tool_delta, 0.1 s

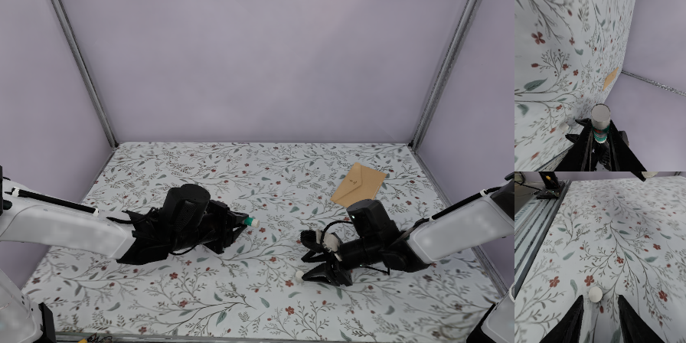R 108 609 371, -83 56 7, 9 1 100, 44. L -43 526 444, 67 46 58, 16 -85 49, 18. Camera 646, -1 65 76, 100 2 0

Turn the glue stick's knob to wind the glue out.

R526506484491508495501 L507512494495506497482
